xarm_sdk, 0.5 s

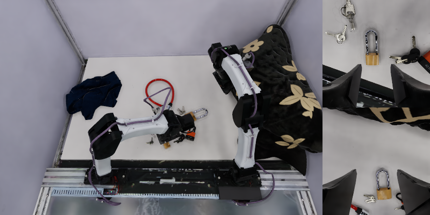R 408 -266 180, 15 -49 -86, -95 -32 1, 70. L 181 19 77, 38 19 -90, 42 -91 -1, 49. Camera -163 2 965, 50 5 -87, 2 -100 -4
right.set_servo_cartesian([408.5, -265.5, 180.4, 179.3, -30.6, -71.3])
right.set_gripper_position(686)
left.set_servo_cartesian([181.3, 18.9, 77.4, -179.2, -25.4, 24.4])
left.set_gripper_position(475)

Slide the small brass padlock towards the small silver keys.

right.set_servo_cartesian([408.6, -265.6, 180.4, 179.3, -30.6, -71.3])
right.set_gripper_position(696)
left.set_servo_cartesian([170.7, 31.9, 56.3, -178.5, -27.5, 25.2])
left.set_gripper_position(484)
